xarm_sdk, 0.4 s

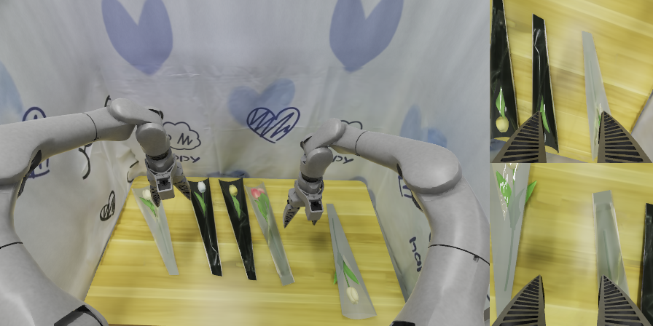R 530 -170 85, 1 1 -100, -15 99 1, 92. L 543 257 179, 12 4 -99, -30 95 0, 94. Camera -51 -7 937, 71 3 -70, 4 -100 -1
right.set_servo_cartesian([529.8, -169.6, 85.3, 179.2, 0.5, -171.2])
right.set_gripper_position(652)
left.set_servo_cartesian([543.4, 256.7, 179.0, -179.9, 7.4, -162.7])
left.set_gripper_position(667)

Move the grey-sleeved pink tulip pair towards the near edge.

right.set_servo_cartesian([568.0, -115.1, 82.3, 179.1, 4.8, -167.8])
right.set_gripper_position(660)
left.set_servo_cartesian([543.3, 256.6, 179.0, -179.9, 7.4, -162.7])
left.set_gripper_position(670)
